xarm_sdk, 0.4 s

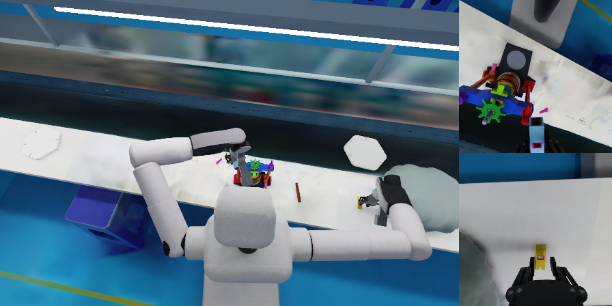R 263 -618 55, 0 0 -100, 21 98 0, 27. L 389 46 277, 18 6 -98, -32 95 0, 24. Camera -113 34 1297, 47 3 -88, 2 -100 -2
right.set_servo_cartesian([262.7, -618.4, 55.3, -180.0, -0.1, 168.0])
right.set_gripper_position(331)
left.set_servo_cartesian([388.7, 46.3, 277.3, 179.9, 10.9, -161.4])
left.set_gripper_position(289)

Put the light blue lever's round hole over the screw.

right.set_servo_cartesian([262.8, -618.4, 55.3, -180.0, 0.0, 168.0])
right.set_gripper_position(314)
left.set_servo_cartesian([372.6, -57.5, 291.1, 180.1, 11.2, -160.3])
left.set_gripper_position(0)
